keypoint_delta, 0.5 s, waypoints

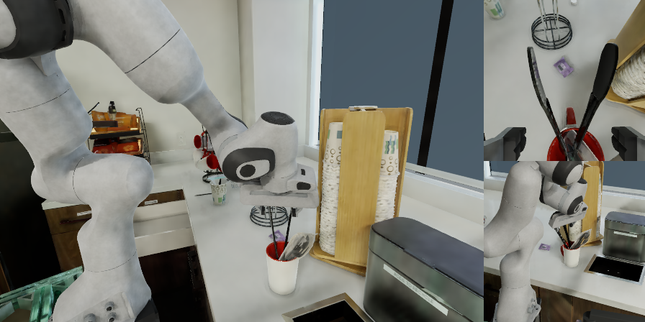R 88 305 591, 6 93 35, 98 1 -19, 75. Camera 506, -1 26 97, 100 4 0

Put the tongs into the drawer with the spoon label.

R504548517496500501505499499
